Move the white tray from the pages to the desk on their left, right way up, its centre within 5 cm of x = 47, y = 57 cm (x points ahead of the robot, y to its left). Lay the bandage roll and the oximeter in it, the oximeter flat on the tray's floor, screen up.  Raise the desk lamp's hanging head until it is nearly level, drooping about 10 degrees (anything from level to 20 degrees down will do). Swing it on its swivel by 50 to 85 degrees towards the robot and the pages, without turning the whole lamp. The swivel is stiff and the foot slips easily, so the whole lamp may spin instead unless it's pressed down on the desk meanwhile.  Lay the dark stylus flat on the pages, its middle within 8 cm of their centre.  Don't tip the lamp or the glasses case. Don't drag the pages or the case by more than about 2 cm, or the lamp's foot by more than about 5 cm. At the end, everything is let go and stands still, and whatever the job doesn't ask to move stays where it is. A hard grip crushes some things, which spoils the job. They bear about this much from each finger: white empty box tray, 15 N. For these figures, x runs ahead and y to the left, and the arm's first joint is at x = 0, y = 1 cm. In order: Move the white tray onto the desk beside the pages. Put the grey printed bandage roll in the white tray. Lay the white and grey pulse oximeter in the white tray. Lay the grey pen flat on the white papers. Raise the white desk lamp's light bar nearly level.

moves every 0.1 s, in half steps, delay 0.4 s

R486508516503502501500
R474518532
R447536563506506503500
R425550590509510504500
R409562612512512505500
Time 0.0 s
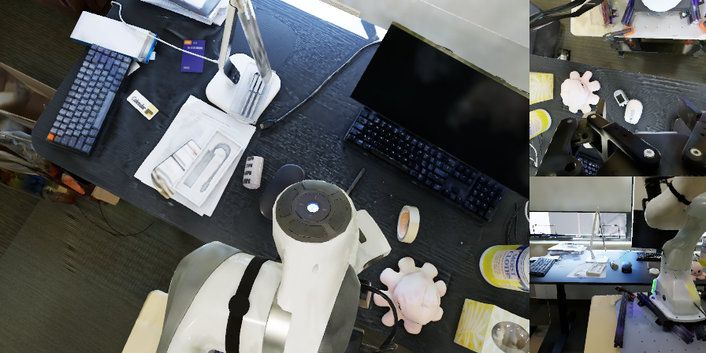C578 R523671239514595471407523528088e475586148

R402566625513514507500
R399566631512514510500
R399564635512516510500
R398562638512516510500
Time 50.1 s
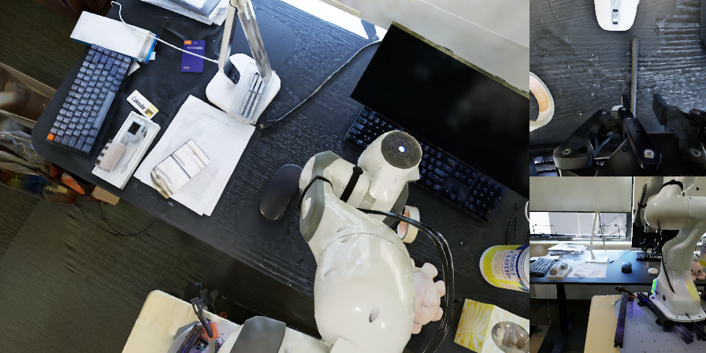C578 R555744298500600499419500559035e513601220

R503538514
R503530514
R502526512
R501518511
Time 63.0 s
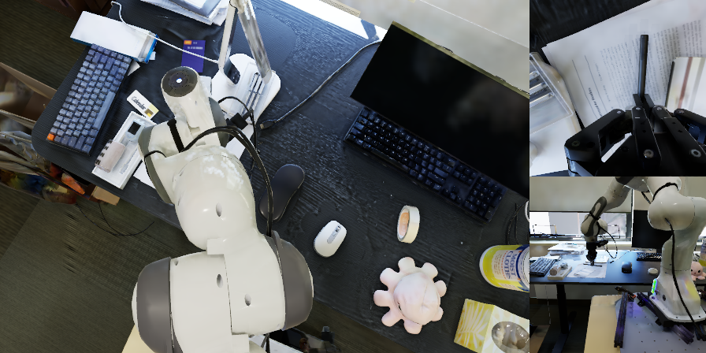C578 R459758336501600500427500432008e487624244

R499510498
R499508498
R500506500
R500504500
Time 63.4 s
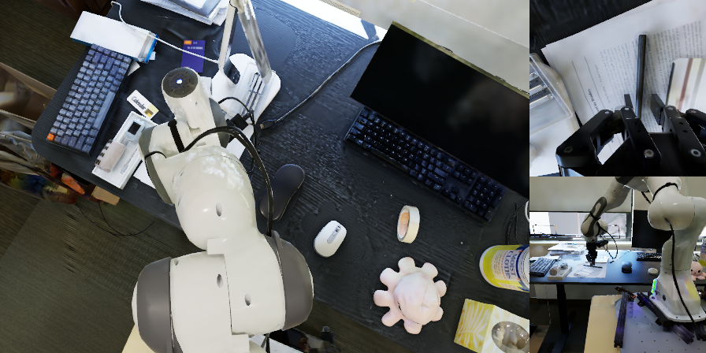C578 R459758336500600500427500432029e487624244

hold
hold
hold
R500490500
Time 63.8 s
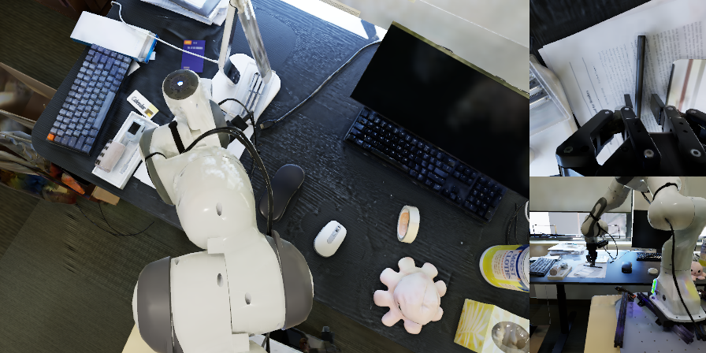C578 R459759336500600500427500432029e487624244

R500482500
R498460501
R498440501
R503418496497494495500
R508406489494488488500
R519400479489480474500
R527400477487472466500
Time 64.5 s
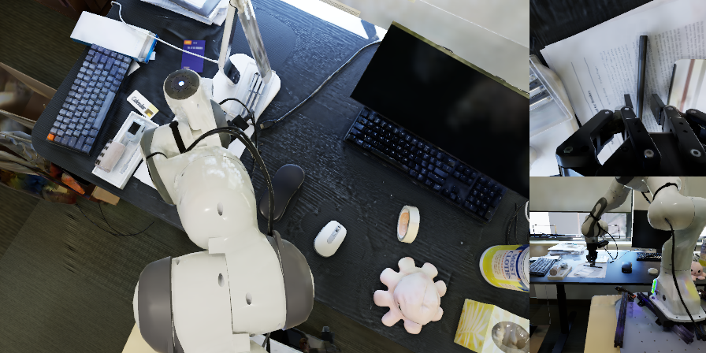C578 R460759336500600501427501432029e488624244

R536402479485460454500
R545406483484454443500
R554410492487450435500
R555412498488448432500
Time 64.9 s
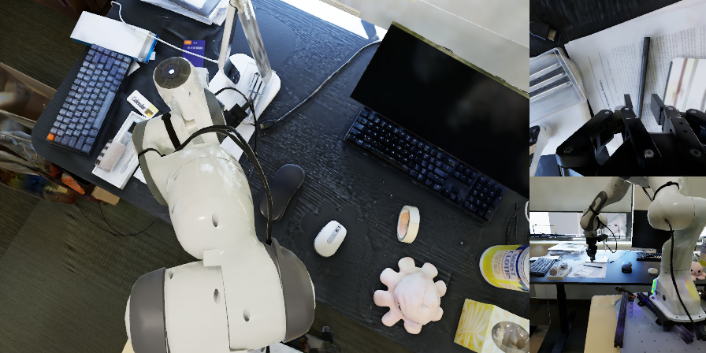C578 R461749337504600501430504429029e487619241

R556414505489450431500
R558412508489450431500
R559412514491452430500
R558412517493452429500
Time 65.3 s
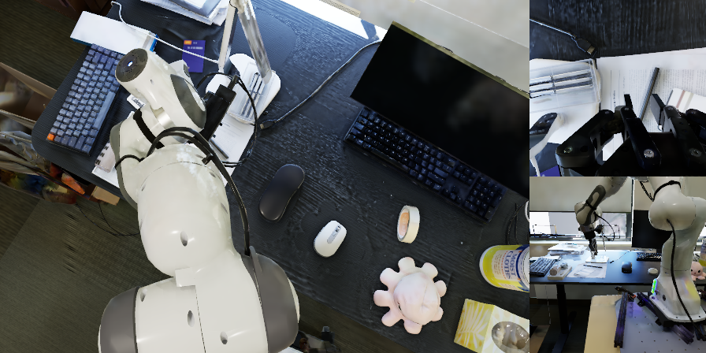C578 R468735335533594500454516413029e481614237

R553414520497452429500
R550418519498452431500
R545420517501452432500
R542420516503454431500
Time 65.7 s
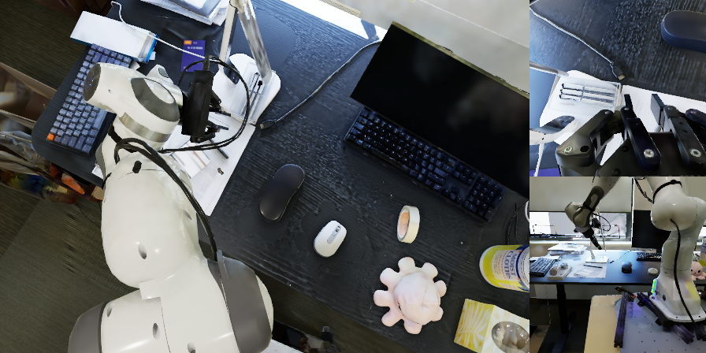C578 R477726337562578510487522403029e474613235

R537420519506454434500
R531420520509454435500
R521422523513452437500
R514424522515452438500
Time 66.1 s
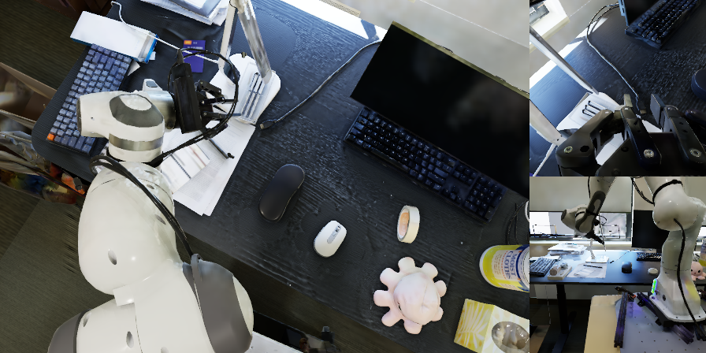C578 R484717343579553530521521405029e469612233

R507428521517450442500
R500430522521450444500
R491434522523448448500
R484436522524446450500
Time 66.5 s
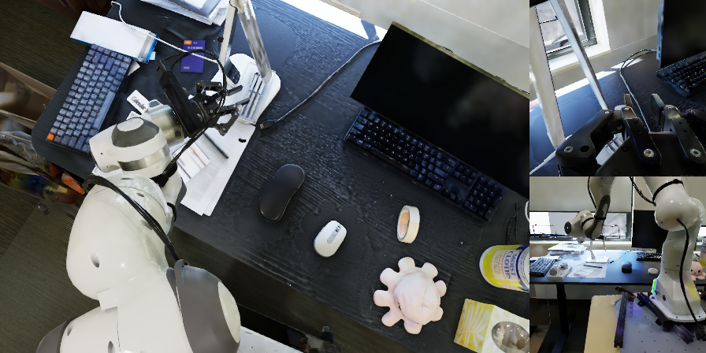C578 R488710348582529550549512414029e466612232

R480442517524450456500
R476448515524456463500
R477456512522464473500
R474460511519472481500
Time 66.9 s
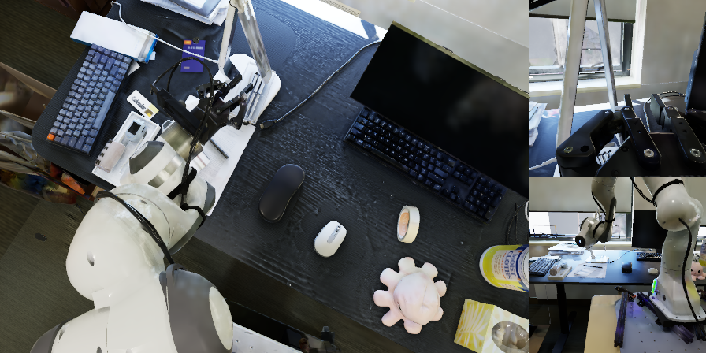C578 R489704354569502573573497432029e464612231

R479466507517482489500
R481468503515490494500
R485470501513494500500
R485470501513494500500
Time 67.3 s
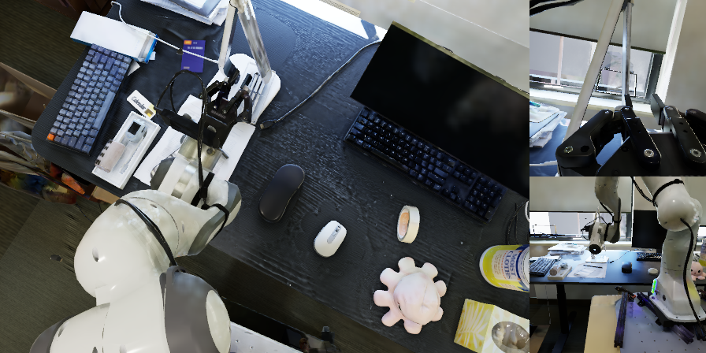C578 R487700357546484588586482452029e463612231

R489470501513496500500
R491472500512496501500
R494478501510498502500
R494486501507498501500
